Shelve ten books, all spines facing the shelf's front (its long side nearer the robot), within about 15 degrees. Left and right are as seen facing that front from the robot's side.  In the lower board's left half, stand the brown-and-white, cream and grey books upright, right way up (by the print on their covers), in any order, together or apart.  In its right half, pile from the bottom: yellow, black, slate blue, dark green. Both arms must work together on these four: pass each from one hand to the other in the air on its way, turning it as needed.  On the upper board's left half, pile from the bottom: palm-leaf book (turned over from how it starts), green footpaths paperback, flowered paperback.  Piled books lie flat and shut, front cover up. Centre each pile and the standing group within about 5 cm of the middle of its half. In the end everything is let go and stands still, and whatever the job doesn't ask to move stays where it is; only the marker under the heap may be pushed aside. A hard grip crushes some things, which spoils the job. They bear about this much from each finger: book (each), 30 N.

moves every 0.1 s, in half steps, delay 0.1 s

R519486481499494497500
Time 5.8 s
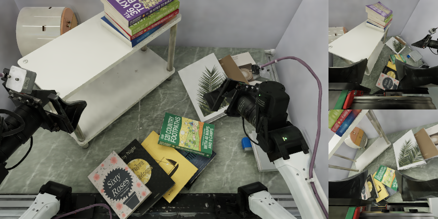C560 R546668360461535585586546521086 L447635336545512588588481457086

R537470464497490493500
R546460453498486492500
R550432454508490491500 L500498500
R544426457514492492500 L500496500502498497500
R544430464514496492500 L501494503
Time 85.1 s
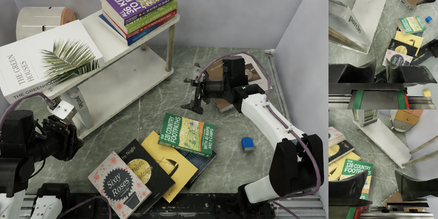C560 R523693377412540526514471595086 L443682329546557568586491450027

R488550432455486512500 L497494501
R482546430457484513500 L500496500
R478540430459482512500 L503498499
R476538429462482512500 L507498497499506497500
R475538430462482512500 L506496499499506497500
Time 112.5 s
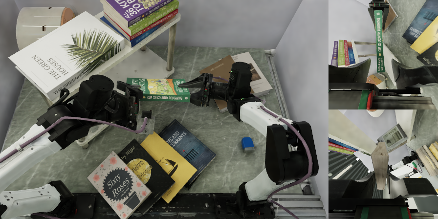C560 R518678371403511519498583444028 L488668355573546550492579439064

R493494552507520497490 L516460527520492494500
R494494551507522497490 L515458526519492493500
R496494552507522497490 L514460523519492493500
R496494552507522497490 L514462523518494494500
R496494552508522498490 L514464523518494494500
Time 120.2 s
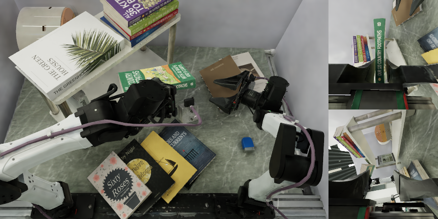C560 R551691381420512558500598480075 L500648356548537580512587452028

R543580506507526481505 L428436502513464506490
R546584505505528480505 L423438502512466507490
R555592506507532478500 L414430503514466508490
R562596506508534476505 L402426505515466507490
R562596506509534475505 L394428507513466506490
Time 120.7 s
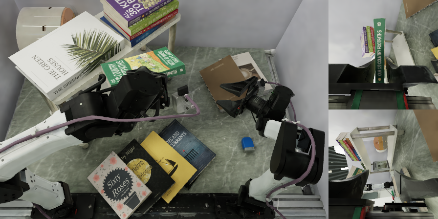C560 R558698383429512569506599489080 L492637356539534586515589458028

R563590504509534475500 L390434509512468507490
R563586504510534473500 L383438517510468506490
R565584505511536471500 L374442525508466505490
R556576502507532474500 L382452523507468504490
R549576497501528479500 L385458530506472501490
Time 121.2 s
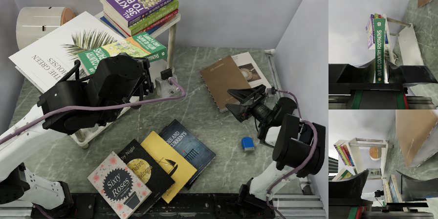C560 R569708385443513582518598497084 L479628359529532590518591462028

R542576493493524484500 L391464536506474499490
R537582490489524488500 L394468542504476498490
R527574486486518492500 L401472549504480498490
R517560485487514494500 L417476547505484496490
R511548486489510495500 L430480544505488496490
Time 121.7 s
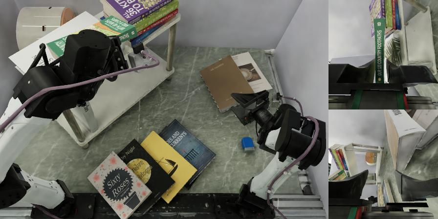C560 R575715386453514587524597497084 L461624368515532593524590465028

R508544484489510495500 L444478536508490495490
R506546483488508497500 L464476524510494495490
R506548483487508499500 L468478518510492495490
R505542484486506500500 L471480513510490495490
R505526492491504499500 L467484512509486496490
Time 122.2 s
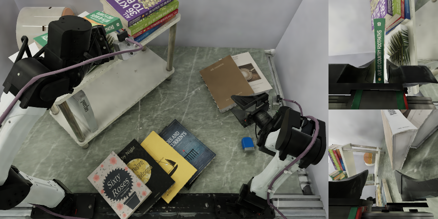C560 R575719385455517588526596494084 L453625374512535593526589464028

R502512497 L466486509508486498490
R499506497 L466488509508486498490
R497504498 L469492509508486498490
R497502498 L469492509508484498490
L467490508508486498490
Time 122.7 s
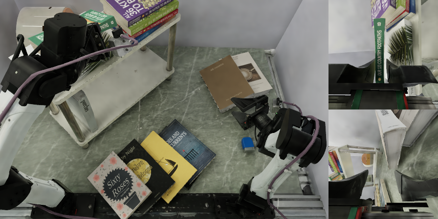C560 R576721384457519588527596492084 L449626376508536593527589463028

L471484505509486496490
L475482503511488497490
L481482500511490497490
L483482501511490497490
L482480498511490497490
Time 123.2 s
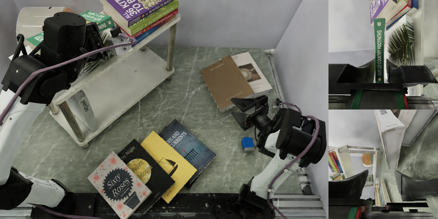C560 R576721384457519588526596492084 L448627377506536593527589463028

L482478498511490497490
L482480498511490497490
L482482498508492498490
L485488498506492499490
L491494499
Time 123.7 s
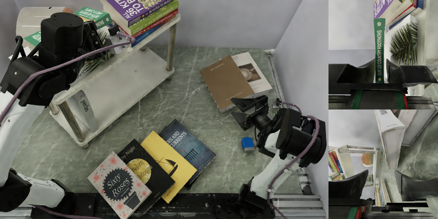C560 R576721384457519588526596492084 L447625377505532595529590468028

L496500502
hold
L502504501
L503504502
L503504502
L503504502
L503504502
L503504502
L503504502
L502504501
L502504501497498501490
L499506502496494500490
L495510508497494501490
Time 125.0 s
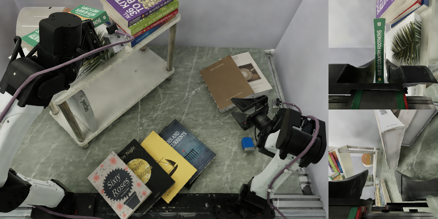C560 R576721384457519588526596492084 L446624377502531595530590470028

L488514511
L480522509
L478532510
L483532504500500500490
L493520496
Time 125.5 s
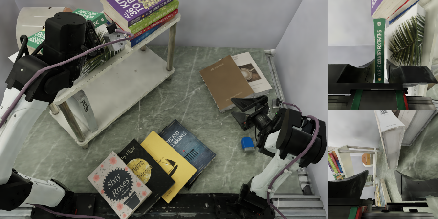C560 R576721384457519588526596492084 L443630380497535594530590468028

L498512492504504498490
L501520491502504501490
L500512493498506503514
L499506494495506504511
L494488501498504503529
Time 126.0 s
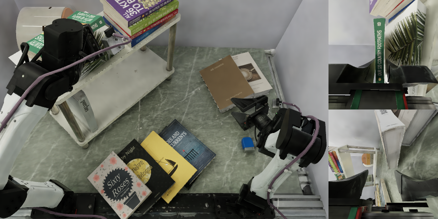C560 R576721384457519588526596492084 L442631380497532595532590470039

L490470505503500499519
L500496500500502500515
L511530493
L519572484483508501500
L523592474472512496500
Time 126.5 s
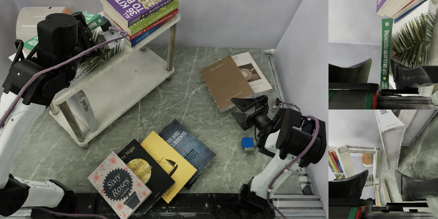C560 R576721384457519588526596492084 L441630381496530595533590472059

L521582473471510494500
L517566473466508483500
L514556473459506475500
L513532475466502474500
L511514479474496477500
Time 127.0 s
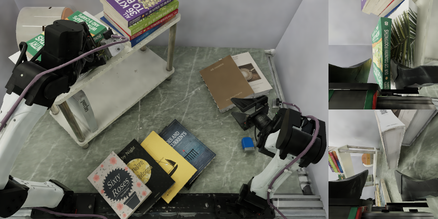C560 R576721384457519588526596492084 L442635379501541591541583462059

L520522468481496486500
L529532461481500493500
L531536458482502498500
L528532463486502500500
L517526468489500503500
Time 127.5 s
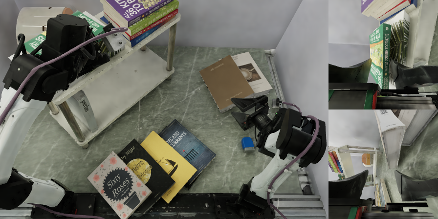C560 R576721384457519588526596492084 L447635375504545589547578459059

L512522472491500504500
L511520474491502504500
L511520474491502504500
L514522473491504504500
L511522474488504504500
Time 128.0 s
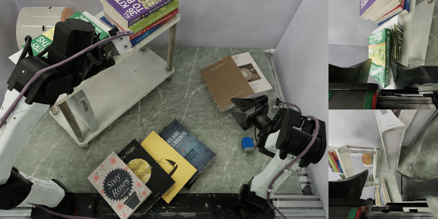C560 R576721384457519588526596492084 L450635373505544590547578459059

L505524477488502504500
L499524478488500504500
L498528480487502506500
L500530481486502508500
L500530481486502508500
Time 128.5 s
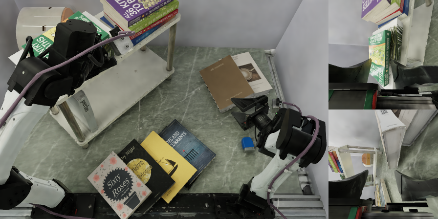C560 R576721384457519588526596492084 L451634373505543590548578460059

L499530483487502506500
L497524486490502505500
L496518491492500505500
L499514494495500504500
L499510497
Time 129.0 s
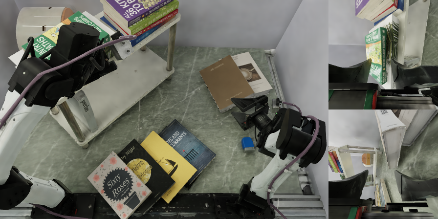C560 R576721384457519588526596492084 L451637370505548588546577456059

L500506500
hold
hold
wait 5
R513498506508508491500 L499496478499498494500
R527496514515514479500 L500488455497494489500
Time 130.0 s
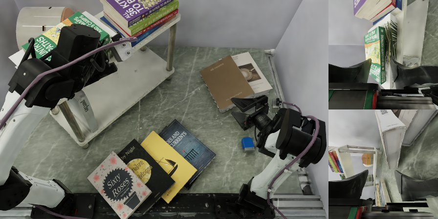C560 R576720384457519588527596492084 L451637370505548587546577455059

R534500517519518474500 L504496437497496479514
R535510515517520473500 L505496432499498471514
R533518511513520475500 L500496436502500466511
R526524507506516483500 L497496456503498473500
R521534508501514487500 L501502468499500478513
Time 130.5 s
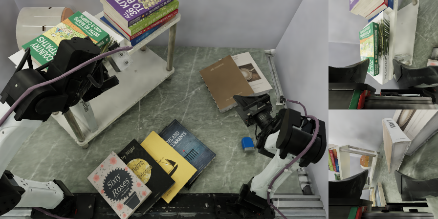C560 R579718387464513592537593502084 L452639359510549586554570454073

R516536508497512489500 L508506479499502483512
R514540508496512491500 L510514480499502487509
R512538507495510492500 L510508480499504487500
R512536507495510492500 L508498479502504485500
R507536507494508494500 L506496483502504485500
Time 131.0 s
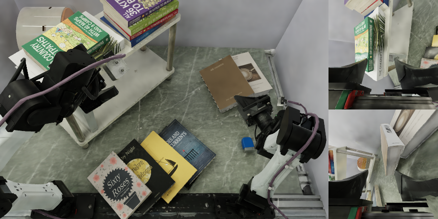C560 R581720388468513594541591501084 L452642355513550585557567452085

R506534509497508493500 L509500482501504487500
R506532509496506495500 L511496486501504487500
R509528508496506495500 L513494491503504488500
R510522506497506493500 L511492497504504490500
R510520506497506493500 L510490499503504492500
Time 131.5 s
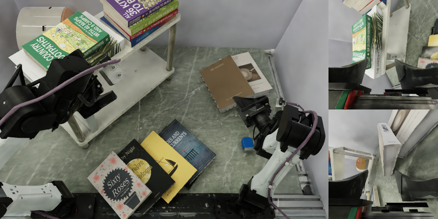C560 R581722389469514594541591500084 L451644352514551585558565451085

R508520505497506493500 L512486500504504490500
R508518505498506496500 L512484500504504490500
R507518504498504496500 L511484502504504490500
R505512503 L511486502503504492500
R503504502 L509488501503502492500
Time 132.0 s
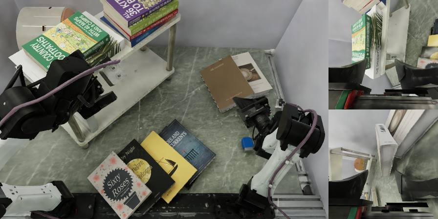C560 R582725389471516594543590498084 L452644352516550585559564451085

R502496504 L504490500
R501496503 L503494499
R501496503
hold
hold
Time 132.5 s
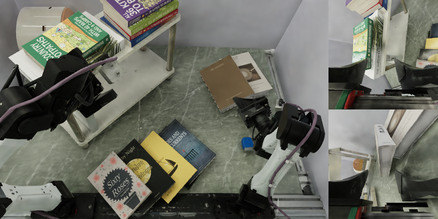C560 R582725389472516595544590498084 L453642352518548586561563452085

L500504500
L500504500
L500504500
L497504501
L497504501
L497504501
R497506501499502502500 L497504501
R497512501498504503500 L497504501
R494512510 L497504501
R493512519495504504500 L497504501
R491506530498504503500
R491502537
